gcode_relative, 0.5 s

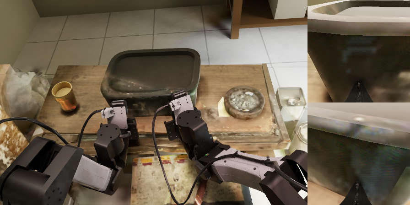R 541 87 46, 89 38 -23, 40 -92 2, 0. L 534 245 48, 99 8 -12, 8 -100 -2, 0. Camera 0 7 722, 63 16 -76, 10 -99 -13

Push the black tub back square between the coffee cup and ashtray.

T1 G91 G1 X18.4 Y-1.6 Z-0.7 A0.1 B-0.1 C0.2 S0.0
T2 G91 G1 X15.3 Y0.8 Z-0.2 A-0.2 B0.1 C-0.1 S0.0
